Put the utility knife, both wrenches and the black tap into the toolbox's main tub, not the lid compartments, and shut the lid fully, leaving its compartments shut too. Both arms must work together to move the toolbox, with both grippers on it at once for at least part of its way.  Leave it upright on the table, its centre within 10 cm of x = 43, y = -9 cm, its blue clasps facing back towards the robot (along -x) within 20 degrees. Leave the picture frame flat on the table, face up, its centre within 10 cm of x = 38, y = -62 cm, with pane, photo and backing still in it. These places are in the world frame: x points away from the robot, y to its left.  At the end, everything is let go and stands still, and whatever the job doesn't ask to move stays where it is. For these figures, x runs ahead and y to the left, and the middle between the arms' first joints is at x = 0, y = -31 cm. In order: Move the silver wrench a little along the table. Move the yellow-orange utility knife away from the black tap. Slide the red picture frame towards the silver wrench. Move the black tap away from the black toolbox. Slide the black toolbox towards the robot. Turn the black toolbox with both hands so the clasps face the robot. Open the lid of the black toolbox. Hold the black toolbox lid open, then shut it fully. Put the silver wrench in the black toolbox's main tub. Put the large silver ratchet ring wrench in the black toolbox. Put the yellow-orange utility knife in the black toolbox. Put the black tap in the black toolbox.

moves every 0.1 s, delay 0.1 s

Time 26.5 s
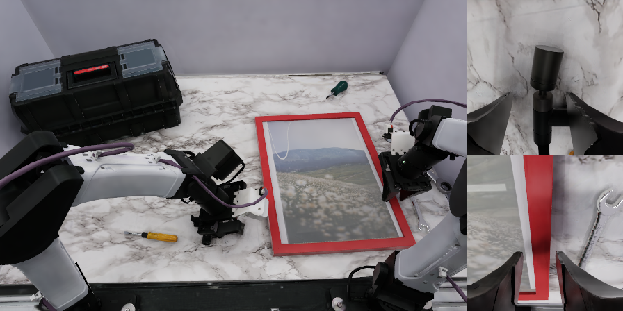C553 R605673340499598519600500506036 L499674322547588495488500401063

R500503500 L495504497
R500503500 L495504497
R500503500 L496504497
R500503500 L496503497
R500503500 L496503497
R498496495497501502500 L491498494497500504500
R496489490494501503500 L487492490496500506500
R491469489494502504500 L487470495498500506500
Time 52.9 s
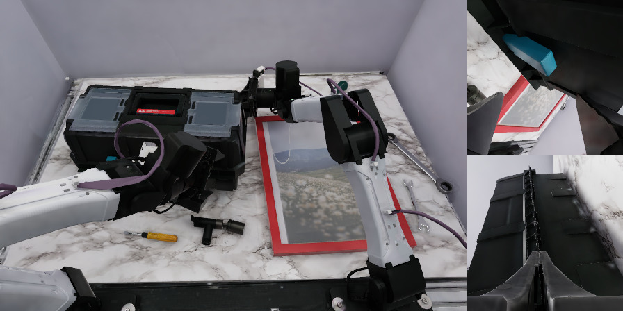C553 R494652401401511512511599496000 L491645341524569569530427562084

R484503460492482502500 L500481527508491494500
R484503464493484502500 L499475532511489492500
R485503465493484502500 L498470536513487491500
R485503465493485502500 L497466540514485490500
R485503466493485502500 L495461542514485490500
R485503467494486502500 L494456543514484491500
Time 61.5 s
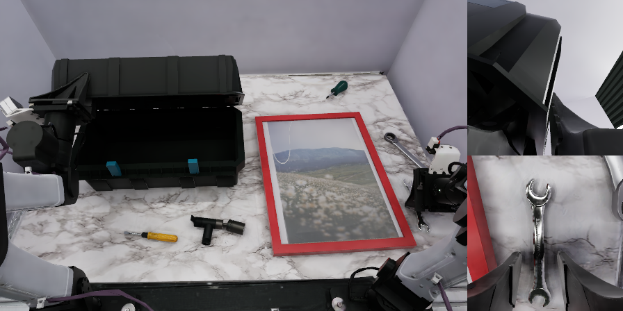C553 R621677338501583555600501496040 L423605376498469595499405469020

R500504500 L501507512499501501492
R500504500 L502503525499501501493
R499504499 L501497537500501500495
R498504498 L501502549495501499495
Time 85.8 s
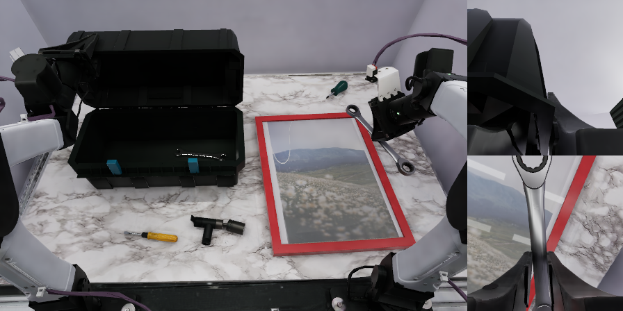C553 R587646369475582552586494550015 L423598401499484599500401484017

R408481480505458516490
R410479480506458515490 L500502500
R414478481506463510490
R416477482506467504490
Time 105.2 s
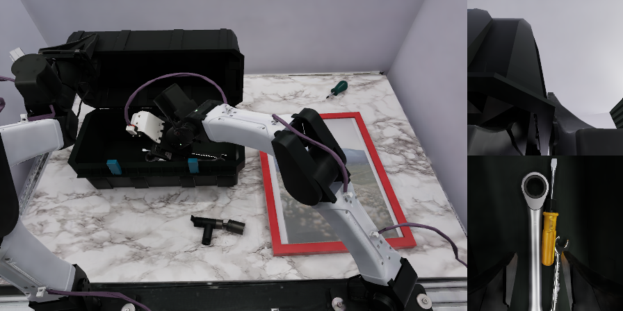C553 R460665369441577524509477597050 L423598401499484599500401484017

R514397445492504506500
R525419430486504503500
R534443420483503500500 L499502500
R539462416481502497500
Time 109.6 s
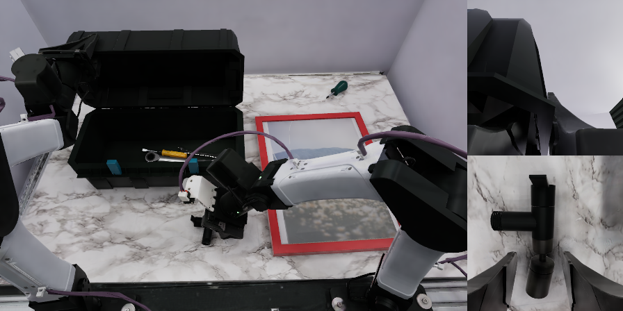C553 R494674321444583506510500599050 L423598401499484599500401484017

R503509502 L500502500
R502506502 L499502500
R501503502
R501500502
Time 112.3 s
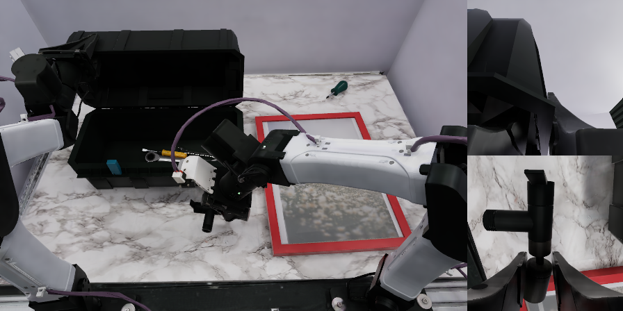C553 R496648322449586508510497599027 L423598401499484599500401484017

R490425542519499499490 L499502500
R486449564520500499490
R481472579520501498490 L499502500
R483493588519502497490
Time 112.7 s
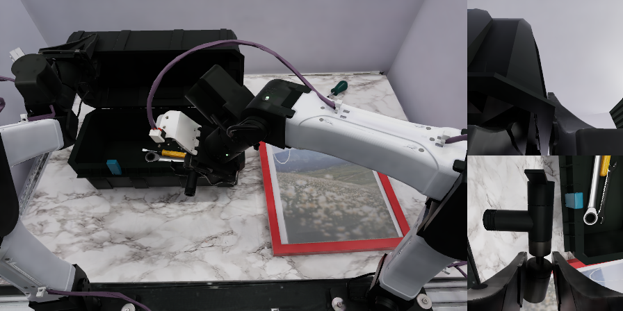C553 R488629336445581519509483598027 L423598401499484599500401484017

R482498589519503497490
R480504579518501501490
R478507570518501505490 L500502500
R482520555515500506490 L499502500
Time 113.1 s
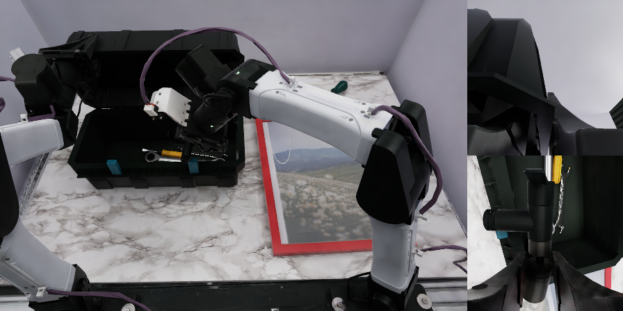C553 R484638359451583527511475596027 L423598401499484599500401484017

R483529546513500506490
R487538537509500505490
R491547529505499504490
R494549522497499504490 L500502500
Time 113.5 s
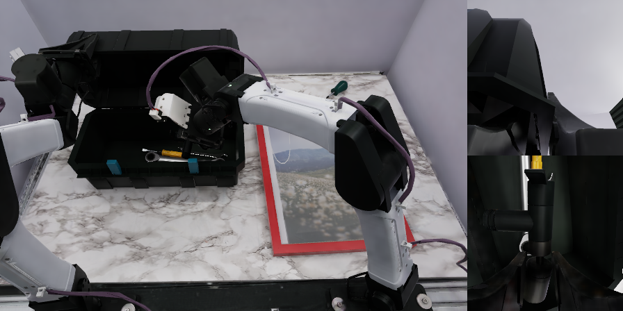C553 R483650367450581530512472595027 L423598401499484599500401484017

R496548517492499505490
R495534512488499506490
R493520507486500508490
R489504508493500508490 L499502500
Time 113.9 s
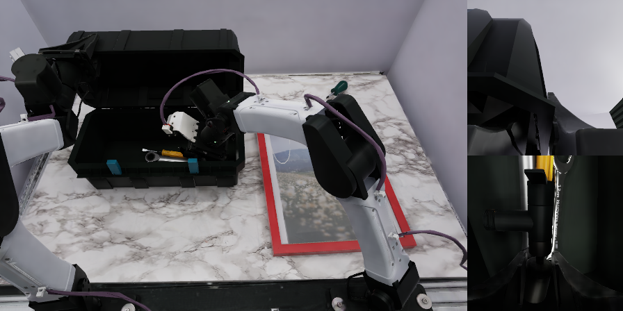C553 R485670370451585518512486598027 L423598401499484599500401484017

R491501508498501506490
R494502504
R494502504
R494502504
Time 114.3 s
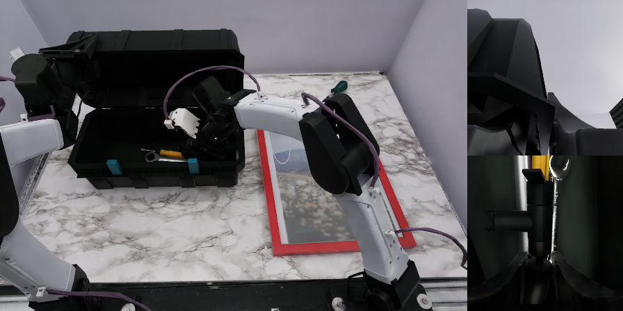C553 R483670371448584516513489599027 L423598401499484599500401484017

R494502504
R494502504
R494502504 L499502500
R495502504 L499502500
R496502503
R498502502
R499502501
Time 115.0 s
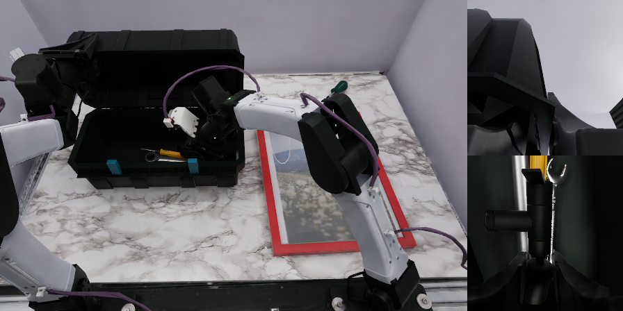C553 R482670372446583516514489599027 L423598401499484599500401484017

R501502500
R501503500
R502502500
R502503500500500498521 L499502500
R502502500500500498521
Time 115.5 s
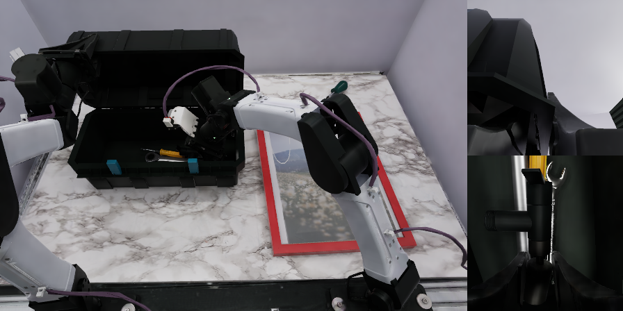C553 R482670372446582516514489599027 L423598401499484599500401484017

R502502500500500498520 L499502500
R500500500500500500500 L500500500
R500500500
hold
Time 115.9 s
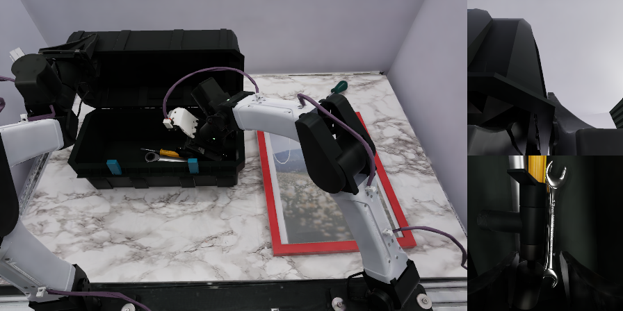C553 R481671373446582516514490599046 L423598401499484599500401484017

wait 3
R502493503502500499500
R503485507504501498500
R505470510515501495500
R506455512526501493500
R509435494522499493500
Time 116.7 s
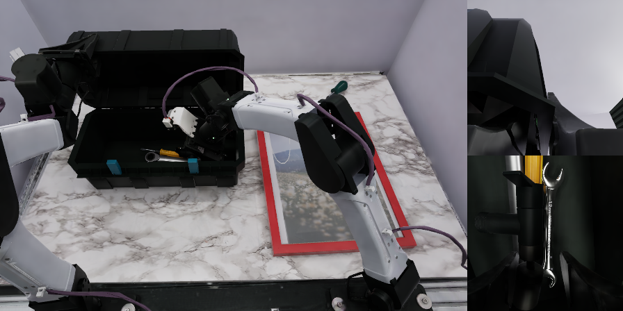C553 R481671374448583520514485598047 L423598401499484599500401484017

R512416476516498495500
R520399467506498501500
R531395461499497505500
R548412457494499509500
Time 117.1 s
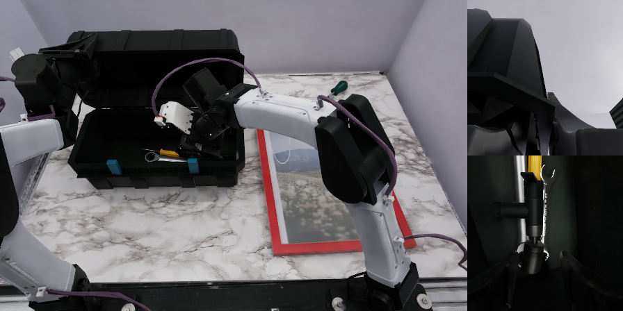C553 R484651368450582529511473596047 L423598401499484599500401484017

R557430452489499513500
R572454447485500514500 L500492492507500500500
R577470442482501515500 L501483483515500500500
R577478443481504515500 L501483468521500501500
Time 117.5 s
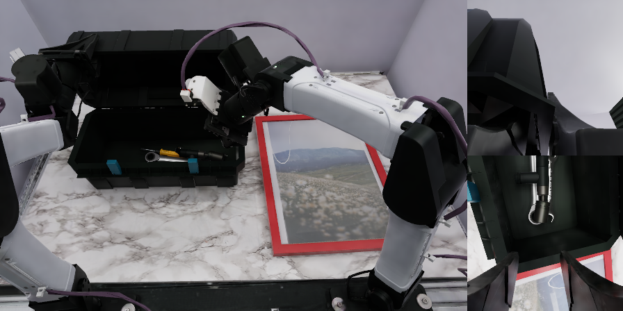C553 R500635360442578524516482597047 L423598400499482598500402482017

R575478446482507515500 L501484458524501501500
R573475455489526514500 L500493455522501501500
R573475459494543511500 L500502456517502501500
R566475459498551509500 L500512460508502501500
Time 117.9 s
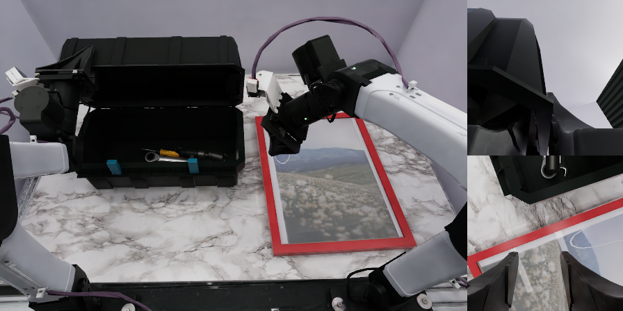C553 R530630348439574527540500592047 L423599388497464593500407464015

R561471466503554507500 L500521464500502501500
R546477478504542505500 L499520472496502501500
R534487485503530503500 L499517479495502501500
R520498491500517501500 L499510490496502501500
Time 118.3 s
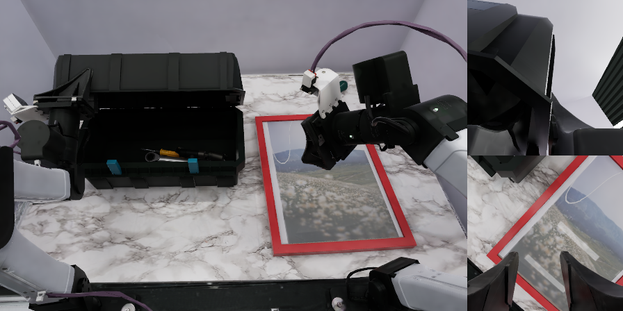C553 R543620340450567555573499568047 L423605377496464593500407464017

R513506493498510500500 L499507495497503501500
R509506494498506500500 L500506498497503501500
R508504493499504500500 L500506499497503501500
R507503493499503500500 L501506500497503501500
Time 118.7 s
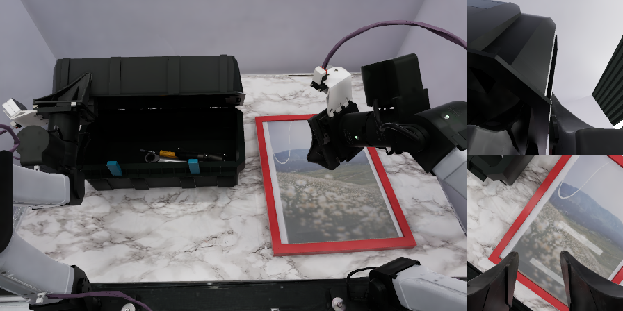C553 R545621339453568556577500564047 L423605376496464593500407464017

R506503493 L500506500497503501500
R506502494 L501506500497503501500
R504501495 L501506500497503502500
R502500497 L501504500497502501506
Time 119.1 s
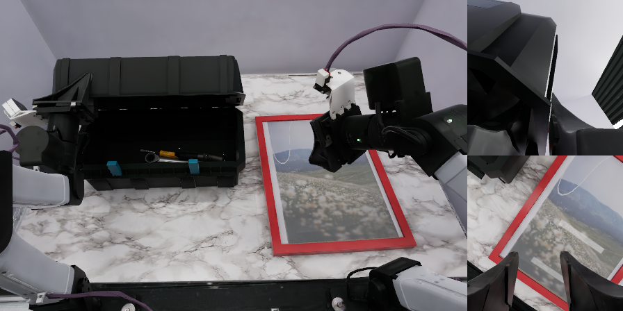C553 R546621338454568557579500562047 L423605376497464593499407464017

R501501498 L501504500498502501500
L501504500
L501503501
L501503501
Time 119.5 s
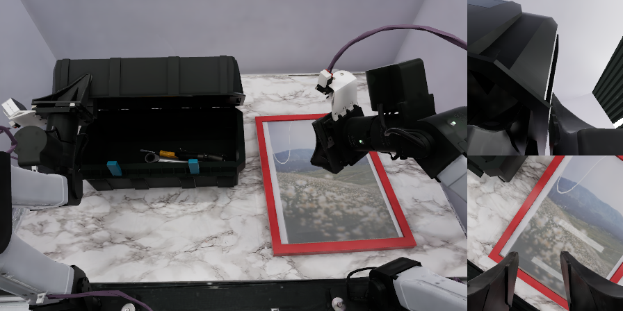C553 R547621338455568557579501562047 L423605376498465593499407465018

L501503501
L501503501
L500510497493501500540
L499517493488501500540
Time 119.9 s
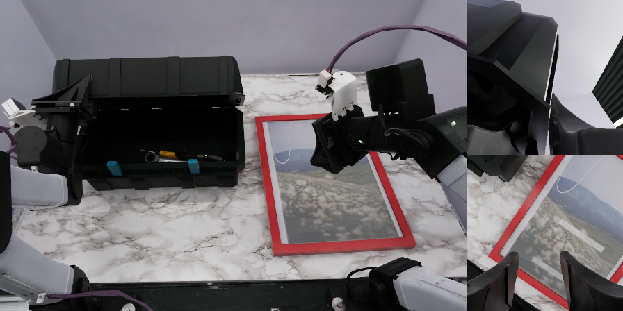C553 R547621338455568557579501562047 L424607376500467594499406467028

L498519482484502500530
L496508474486501500500
L496511468484504501500
L497512466483506502500
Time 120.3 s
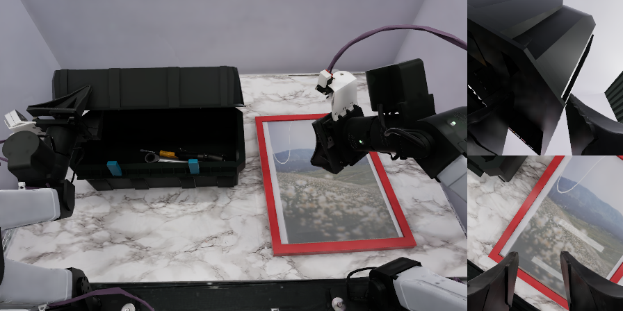C553 R547621338455568557579501562047 L425615368506488599496401488058

L495511468485510504500
L494511469488512506500
L492515474494511507500
L491515477500509509500
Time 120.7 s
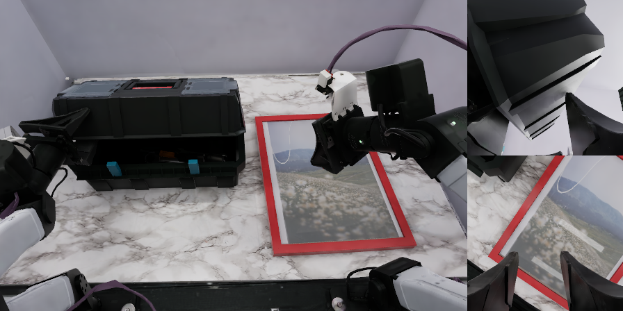C553 R547621338455568557579501562047 L423623356518508598494401509059

L492516482504506509500
L491516488506503511500
L491515493506501510500
L490514496505499510500
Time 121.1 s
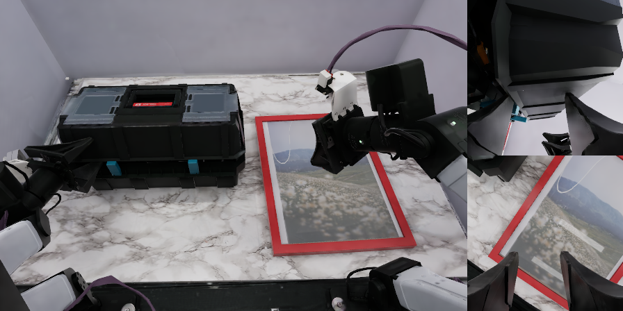C553 R547621338455568557579501562047 L424638348528518594492403521059

L490506493502498510500
L489502489498498511500
L490503482492497512500
L491502478489497513500
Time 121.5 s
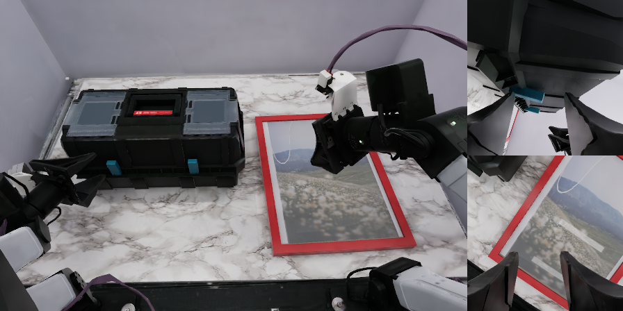C553 R547621338455568557579501562047 L424643342530525592492404528057

L491483477487499522500
L489465477486501531500
L487445479488503539500
L484440478488502543500
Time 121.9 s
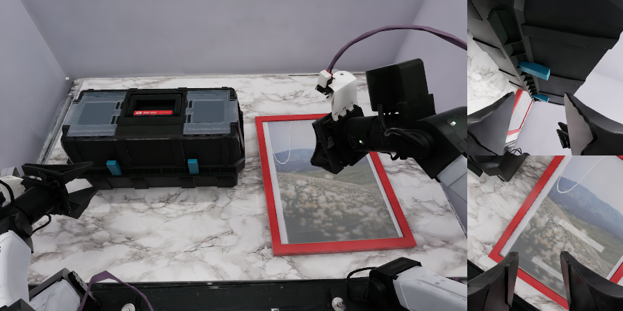C553 R547621338455568557579501562047 L424636335528538588506407538057

L483450487492499536500
L482459496497497530500
L483478502499497521500
L483486506501497517500
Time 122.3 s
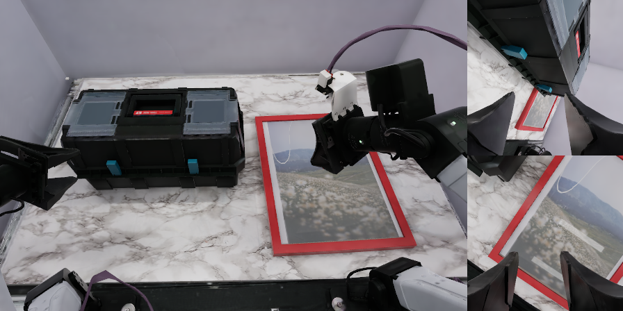C553 R547621338455568557579501562047 L424620329520551584530415544057

L482487509504496515500
L482484511506496515500
L482482512507496516500
L482481512508497516500
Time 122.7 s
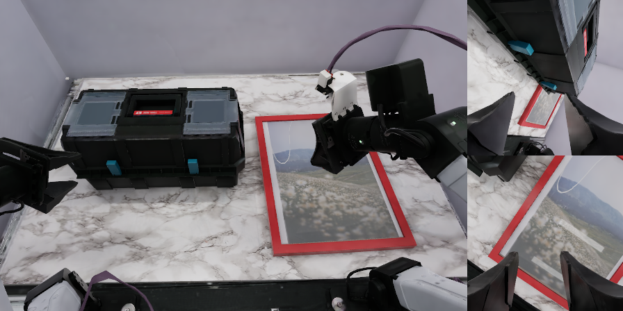C553 R547621338455568557579501562047 L424622329520554582530417547057

L483482512508497515500
L484485511507497512500
L488490509505497509500
L492493507504499505500
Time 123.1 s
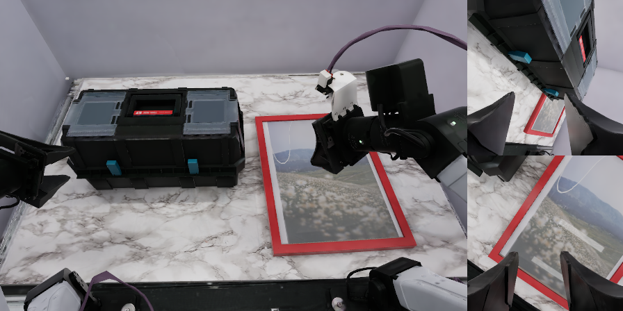C553 R547621338455568557579501562047 L421618330512552584538419545057

L495496505503499503500
L498498503
hold
hold
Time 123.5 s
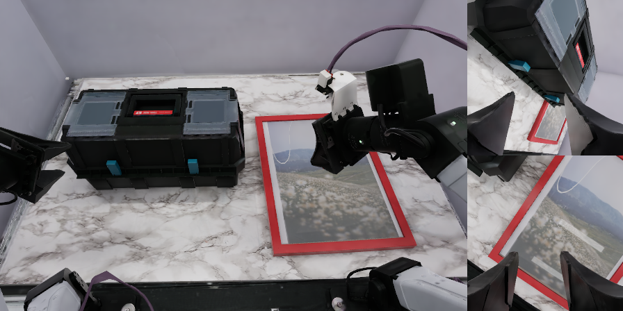C553 R547621338455568557579501562047 L419617332509550586541419543057

L502501499
L502501499
L502502499
L502501499
L502502499
L502501499
L502502499
L502502499
L502502499
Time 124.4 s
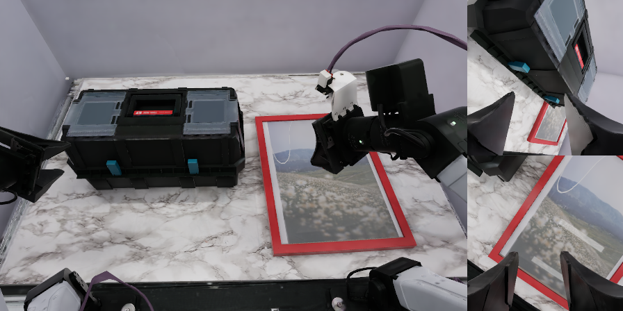C553 R547621338455569557579501562047 L419617332509550586540419542057

L501502499
L501502499
L501502499
L501502499
L501502499
L501502499
L501502499
L501502499
L501502499
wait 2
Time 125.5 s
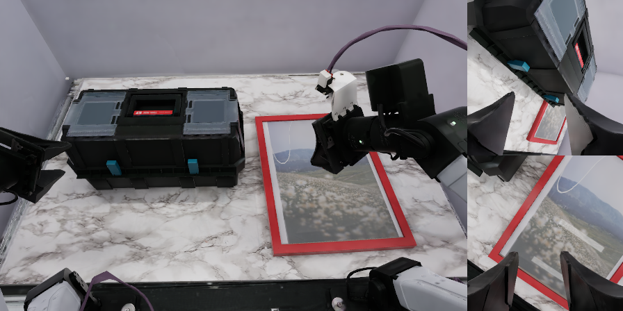C553 R547621338455569557579501562047 L419617332510550586540419543057

hold
hold
hold
hold
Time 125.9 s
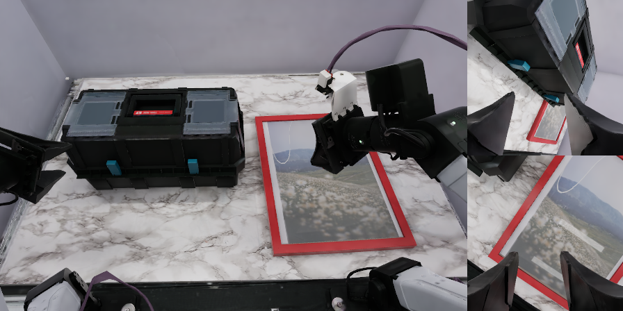C553 R547621338455569557579501562047 L420617332510550586540419543057

done
